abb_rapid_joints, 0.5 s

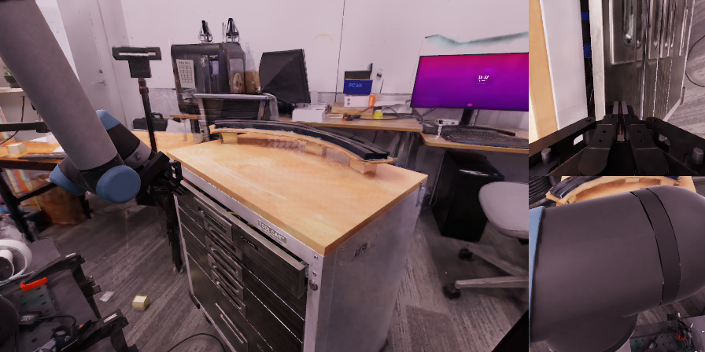R joints -164 -64 141 -202 -98 102, 454 231 -65, 59 2 -81, -81 -2 -59, 1. Camera 203 -488 296, 58 71 -41, 77 -64 -1
MoveAbsJ [-164.2,-64.2,140.7,-201.7,-98.4,101.9], vmax, fine, tool0;
g_MoveTo 1.3;

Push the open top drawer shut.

MoveAbsJ [-164.7,-63.6,139.1,-200.7,-98.1,101.5], vmax, fine, tool0;
g_MoveTo 0.1;
